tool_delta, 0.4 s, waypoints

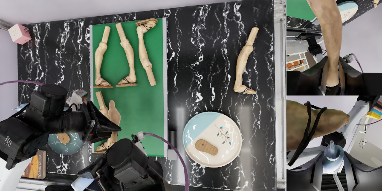R -227 402 -214, -88 45 -17, 34 34 -87, 37. L -187 481 -107, 63 77 -8, 53 -36 77, 21. Camera 705, -20 98 -1, 98 20 0

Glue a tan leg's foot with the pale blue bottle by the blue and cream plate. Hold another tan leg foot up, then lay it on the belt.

R515496504502503502463 L501500500500500500479
